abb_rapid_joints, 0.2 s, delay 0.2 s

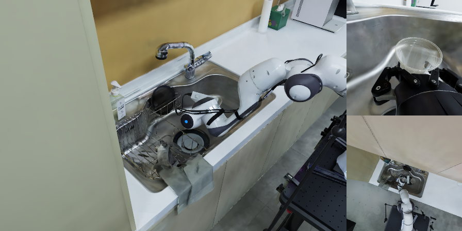R joints 22 68 7 -68 -68 99 -45, 682 99 168, 21 -86 -46, -96 -26 5, 81. Camera 46 1047 1169, 52 -52 -68, -71 -71 0
MoveAbsJ [21.7,68.4,7.5,-68.3,-68.0,99.1,-45.0], vmax, fine, tool0;
g_MoveTo 81.1;

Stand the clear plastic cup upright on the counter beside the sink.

MoveAbsJ [21.3,68.6,7.4,-68.5,-68.2,101.1,-43.6], vmax, fine, tool0;
g_MoveTo 80.9;
